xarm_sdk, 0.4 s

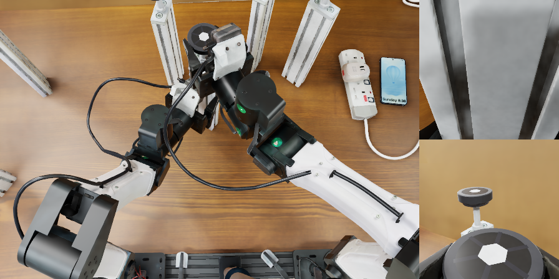R 394 46 369, 90 44 0, 44 -90 -3, 57. L 390 41 176, 79 -58 -19, -59 -81 0, 61. Camera 28 32 911, 31 1 -95, -2 -100 -2
right.set_servo_cartesian([393.6, 46.1, 368.9, -83.6, -88.5, -70.1])
right.set_gripper_position(515)
left.set_servo_cartesian([390.3, 41.2, 175.8, 179.1, -78.9, -35.4])
left.set_gripper_position(547)

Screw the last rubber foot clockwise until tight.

right.set_servo_cartesian([395.6, 38.5, 367.1, -83.9, -88.5, -76.2])
right.set_gripper_position(396)
left.set_servo_cartesian([391.1, 42.2, 174.9, 177.5, -78.4, -33.5])
left.set_gripper_position(400)
